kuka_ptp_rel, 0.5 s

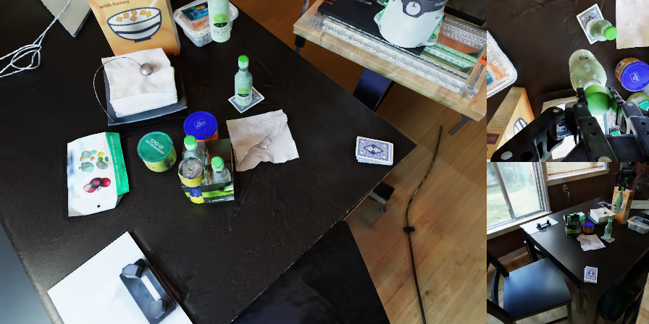R joints -24 -1 -16 -123 2 124 5, 413 -347 343, 3 1 -100, 71 70 3, 26. Camera 892 80 731, -37 -28 -89, -60 80 0

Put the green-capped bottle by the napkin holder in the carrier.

PTP_REL {A1 6.42, A2 8.91, A3 5.79, A4 11.59, A5 1.32, A6 -2.70, A7 11.36}
GRIP(0.1)
